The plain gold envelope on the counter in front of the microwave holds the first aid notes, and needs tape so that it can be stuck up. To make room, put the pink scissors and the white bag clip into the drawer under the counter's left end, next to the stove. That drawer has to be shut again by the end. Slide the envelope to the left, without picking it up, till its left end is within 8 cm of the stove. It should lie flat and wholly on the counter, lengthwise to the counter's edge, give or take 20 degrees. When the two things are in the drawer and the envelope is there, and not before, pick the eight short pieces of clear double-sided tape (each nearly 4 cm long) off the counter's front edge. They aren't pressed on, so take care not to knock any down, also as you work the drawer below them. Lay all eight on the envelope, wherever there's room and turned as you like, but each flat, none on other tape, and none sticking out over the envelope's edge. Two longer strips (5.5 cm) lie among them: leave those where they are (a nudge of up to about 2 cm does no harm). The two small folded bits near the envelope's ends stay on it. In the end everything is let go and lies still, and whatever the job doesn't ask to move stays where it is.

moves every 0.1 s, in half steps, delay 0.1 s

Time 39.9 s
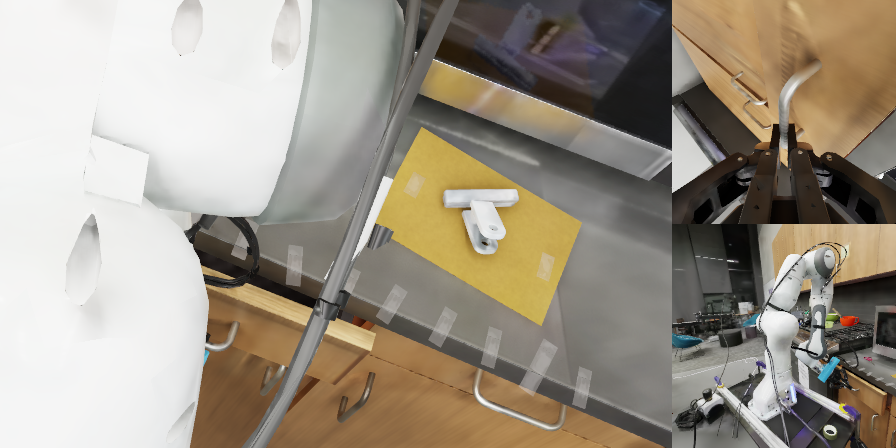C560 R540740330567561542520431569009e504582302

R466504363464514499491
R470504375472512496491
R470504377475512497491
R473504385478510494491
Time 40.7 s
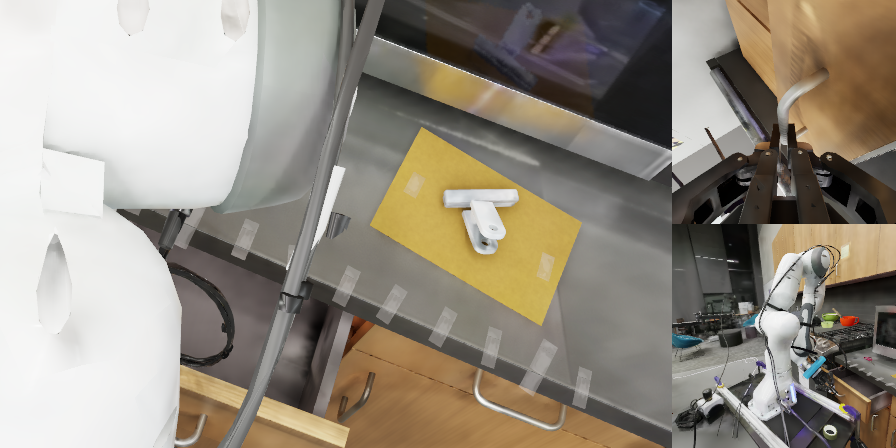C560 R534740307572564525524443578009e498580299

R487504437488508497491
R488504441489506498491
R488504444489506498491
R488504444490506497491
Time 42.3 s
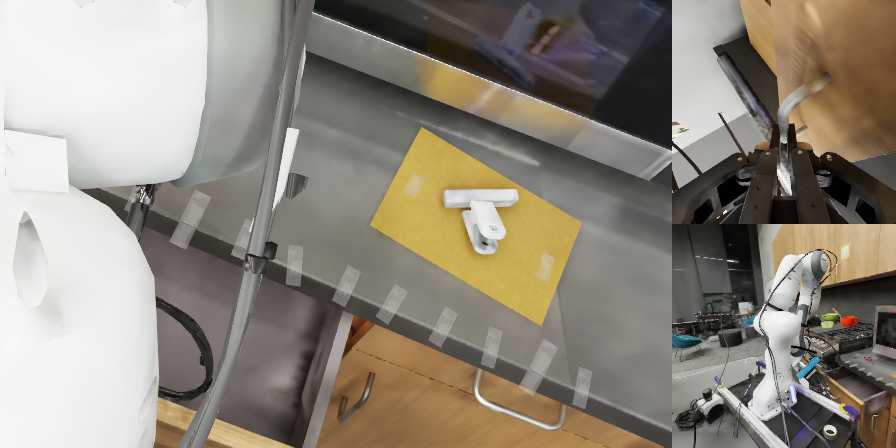C560 R532740300575562521524445580009e494581301

R496496498493506500515
R490494500493504500506
R484476499488504504500
R478458497484502505500
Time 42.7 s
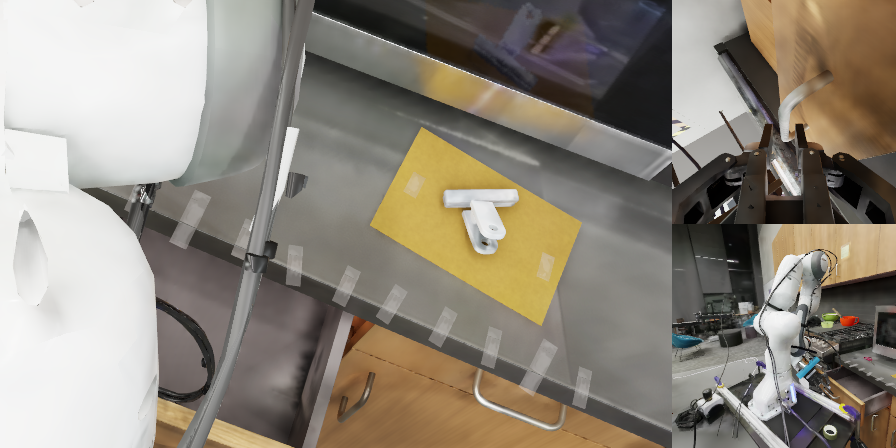C560 R532739299576562519525445580024e495581300

R477444500473502511500
R481434502462500516500
R488428501455500520500
R494424502451500522500
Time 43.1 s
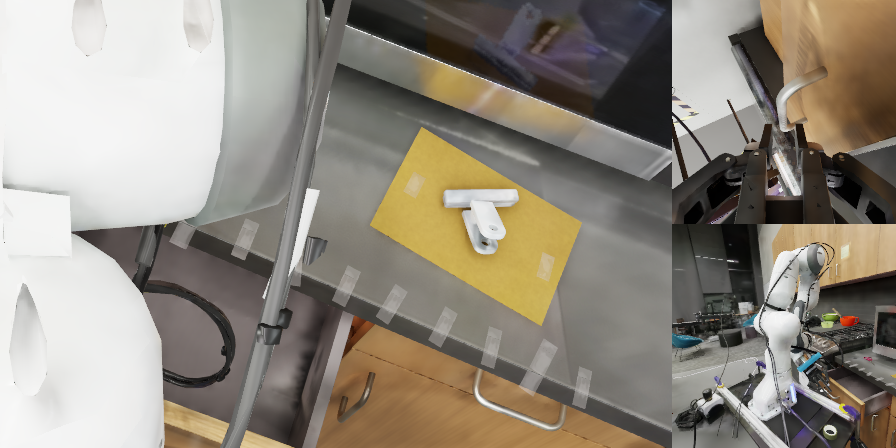C560 R530735299575566509527458586024e496575293

R500426503451500525500
R500432503452498526500
R509436508462502526536
R515440513472506526536
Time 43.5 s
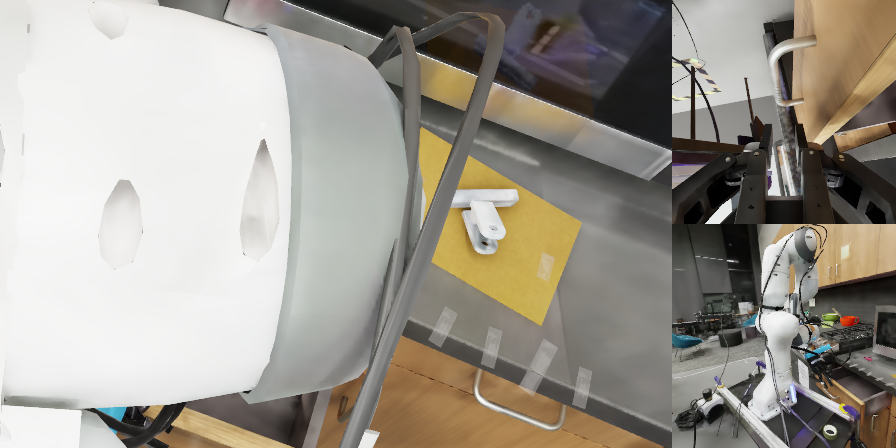C560 R531726299568572488532486594027e499566276

R533444527491514527533
R548450544506522528523
R547458545513522523513
R553462550519524521500
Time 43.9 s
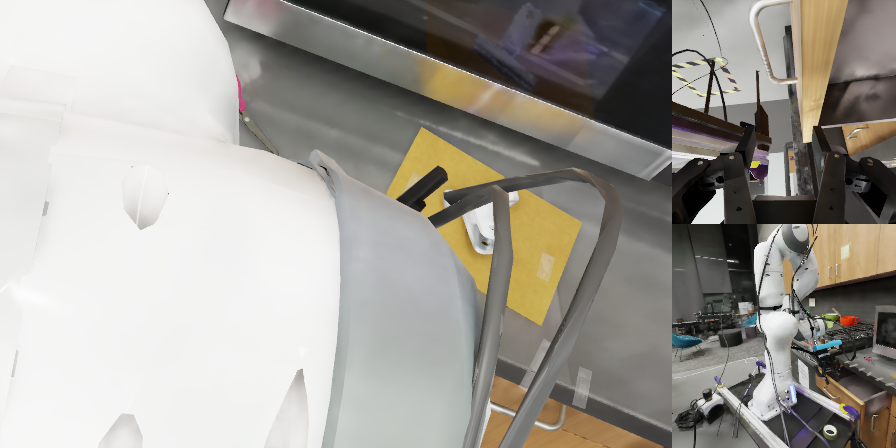C560 R537720303559578479542493590060e501563266

R555462556521526521500
R550468552520522520500
R556464558520524520500
R560464560521526521500
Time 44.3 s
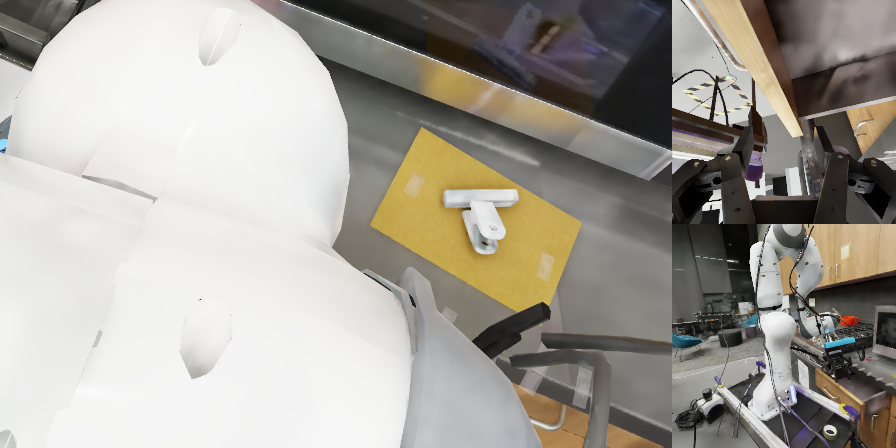C560 R546716308551583478555489583059e504562262

R552466556519524518500
R560464560522524519500
R563464563522526519500
R556468558521522517500
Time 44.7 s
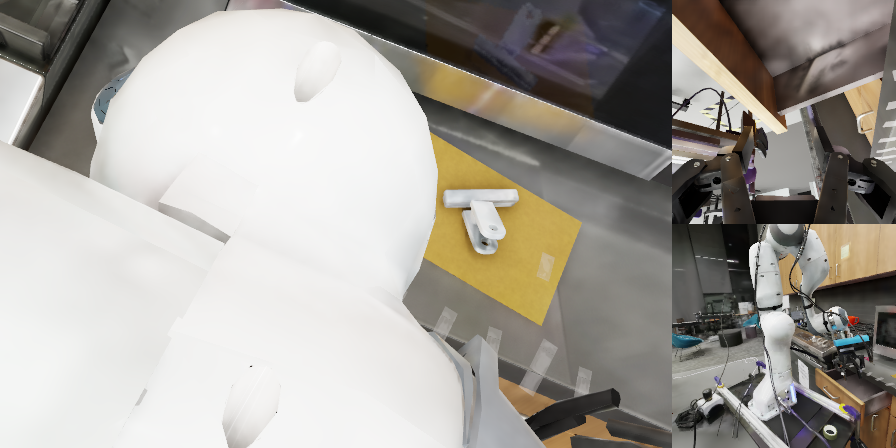C560 R553713314542588478566487574059e506562261

R563466560521524517500
R567468565523524517500
R560472560521522517500
R568472564521522517500
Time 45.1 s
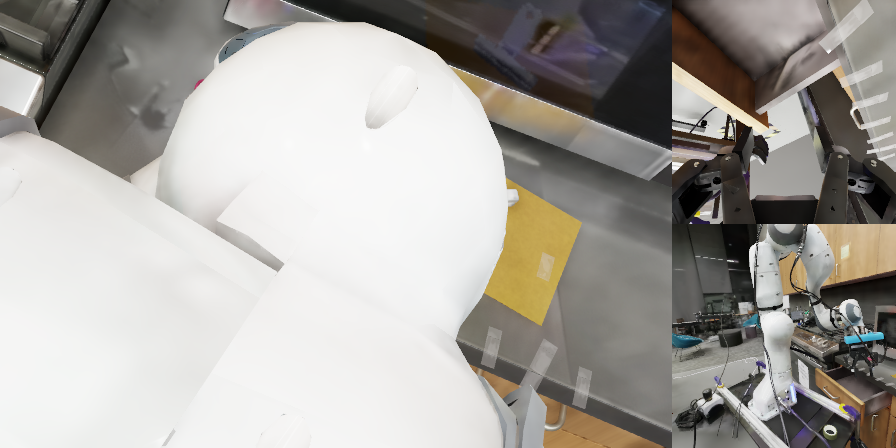C560 R562708320533592480577486562059e508562260

R572472566522524516500
R566476563521520514500
R572474566521522514500
R576474567522524516500
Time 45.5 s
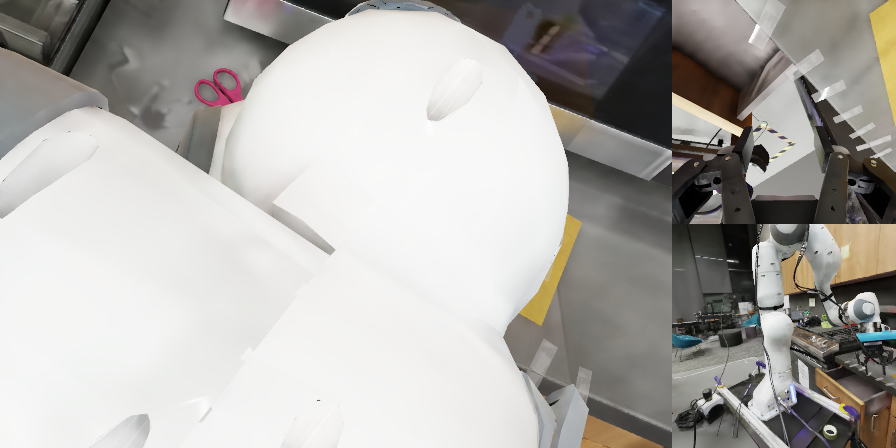C560 R570704326523596484586487549059e510563263

R570476562521522514500
R577472565521522514500
R580470565521524514500
R570472560518522511500
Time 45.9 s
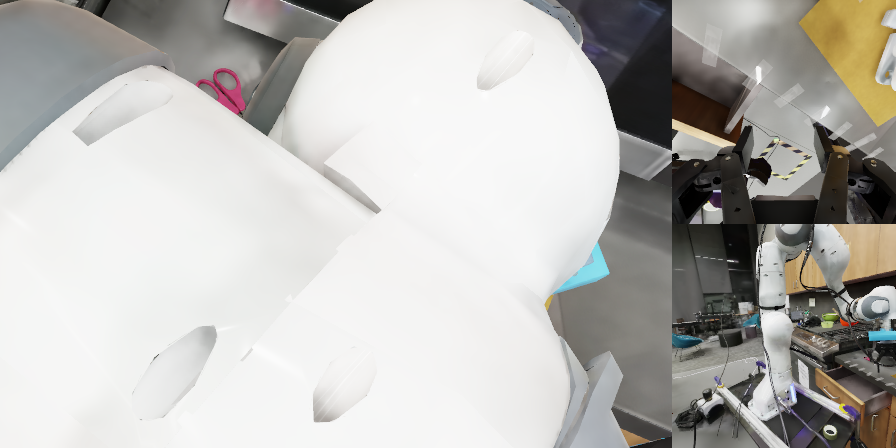C560 R580701335513599492594490532059e514564267

R576470560518522514500
R577470562519524515500
R569472558518522514500
R570476565517520512500
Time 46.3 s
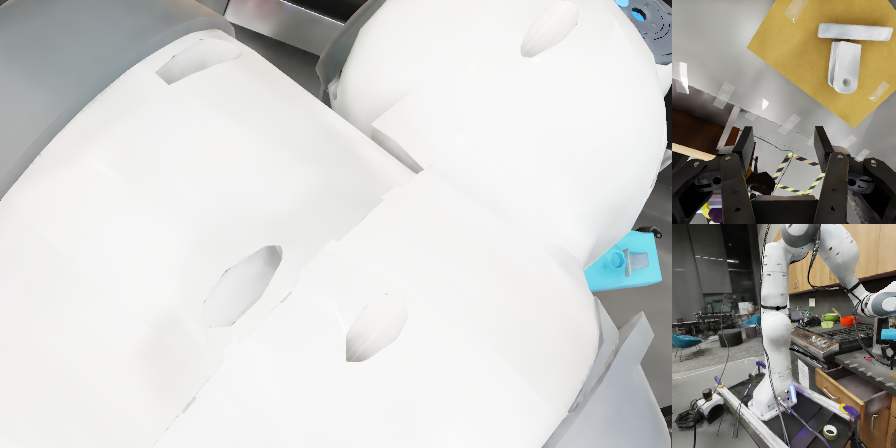C560 R590697341507600500598494517059e517566272

R563482570514518512500
R554486567513514510500
R545494566510506507500
R534500562506500505500
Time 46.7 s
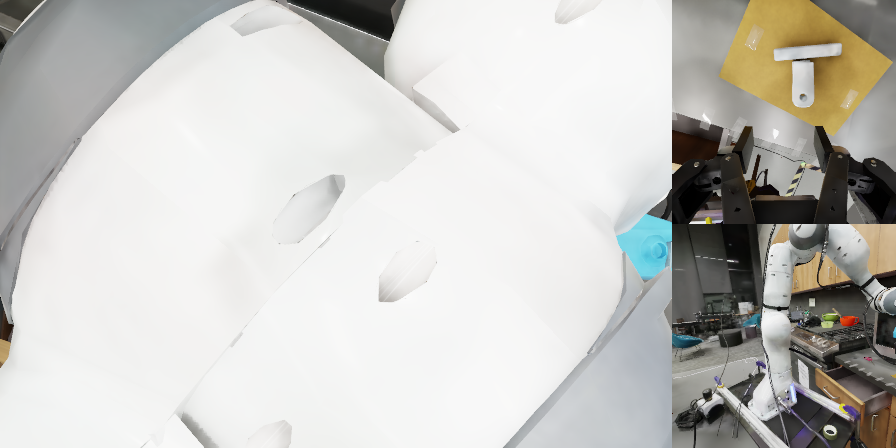C560 R597696347503600504600497507059e520568276

R526502558505496504500
R523502553505496504500
R520500545505496504500
R514502535505496504500
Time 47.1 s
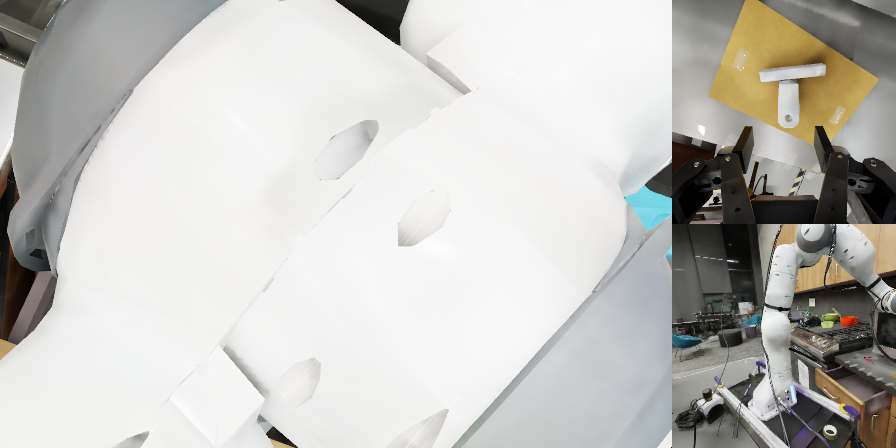C560 R600697354503600504600497506059e523571281

R509504526505496504500
R506506521505496504500
R506506518507496502500
R507504520507496502500
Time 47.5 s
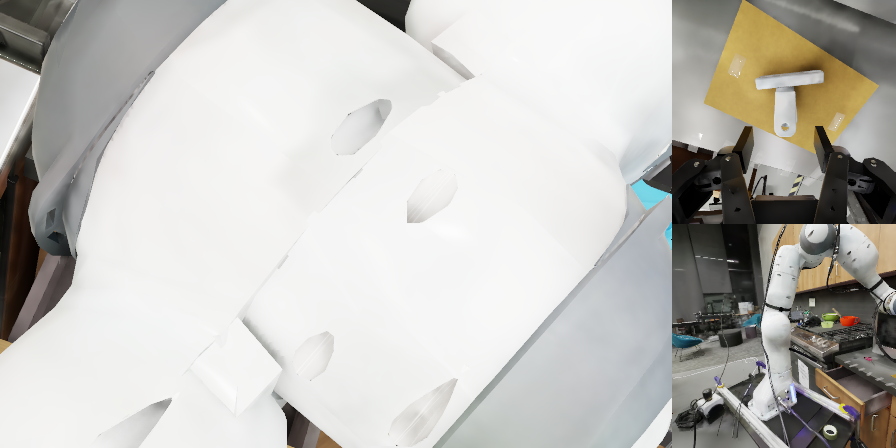C560 R600700354502600503600498506059e524573283

R507502520507496502500
R509500521508496501500
R509496521508496501500
R509494521508496501500
